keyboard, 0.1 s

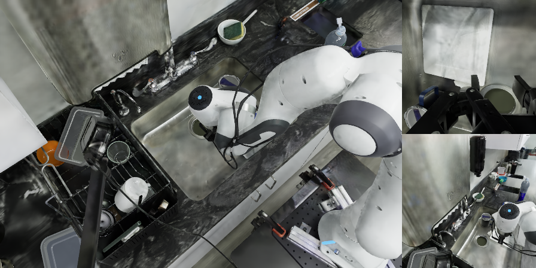R 93 1034 545, 28 93 22, -69 35 -63, 43. Camera 1209, 0 89 46, 100 -1 0

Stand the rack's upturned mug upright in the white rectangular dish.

> a11 r24 s10 k2 q1 z18
